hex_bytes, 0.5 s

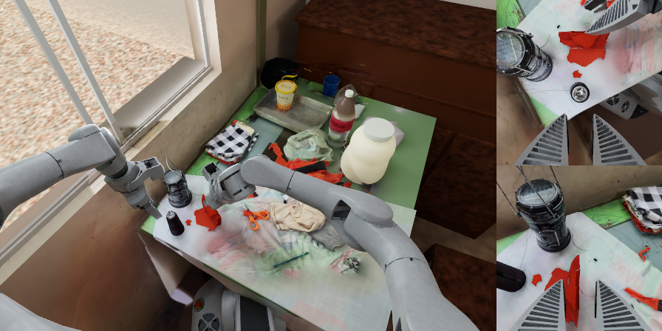R -148 916 594, -31 86 41, 79 0 61, 44. L -320 850 509, 13 99 7, 55 -1 -83, 34. Camera 1025, -2 78 63, 100 2 0

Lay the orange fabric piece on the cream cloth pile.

7DE7E98937D57E781D9E6800800800800800800B3A
